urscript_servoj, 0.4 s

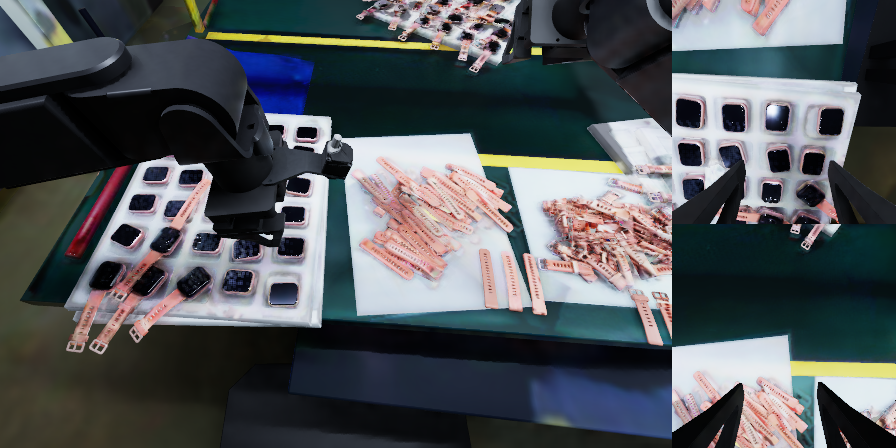R joints -58 40 51 -102 -43 -48 89, 643 -253 217, 54 -3 -84, -4 -100 1, 56. L joints 69 -41 -80 123 76 -9 -87, 413 101 149, -1 -14 -99, -100 -2 1, 63. Torso joints 140. Base. Camera 219 26 464, 51 0 -86, 0 -100 0
servoj([-1.0040, 0.6958, 0.8823, -1.7884, -0.7587, -0.8314, 1.5610]) # right
rq_move(112) # right
servoj([1.1982, -0.7113, -1.3905, 2.1459, 1.3253, -0.1568, -1.5262]) # left
rq_move(95) # left
set_torso([0.140])
set_base([0.000, 0.000, 0.0000])

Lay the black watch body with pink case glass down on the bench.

rq_move(110) # right
servoj([1.2059, -0.6625, -1.5730, 2.2238, 1.2133, -0.0021, -1.4992]) # left
rq_move(93) # left
